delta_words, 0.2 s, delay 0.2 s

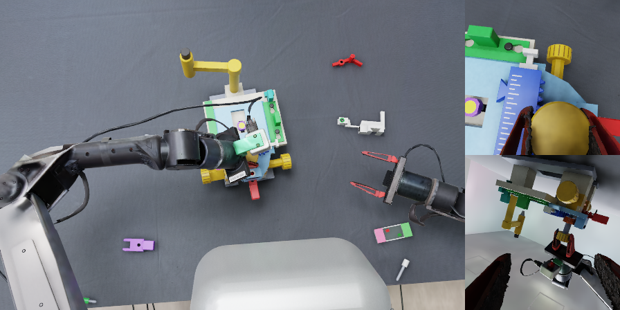R 293 890 207, -90 20 38, -31 30 -90, 63. L 41 878 233, 57 80 17, 28 0 -96, 38. Camera 1035, 0 97 26, 100 0 0

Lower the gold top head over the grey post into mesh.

R right 0 open 1 L right 1 down 6 tipaway 0 close 3
